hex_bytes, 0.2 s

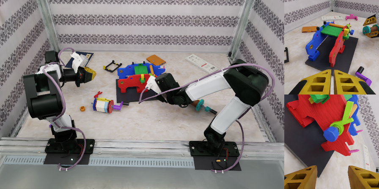R 101 717 805, -13 48 87, 49 -73 48, 37. L -221 632 806, 83 29 47, 49 0 -87, 0. Camera 820, 0 69 73, 100 0 0

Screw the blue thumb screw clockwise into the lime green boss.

8337C782A7338507109CA800800800800800800FFF
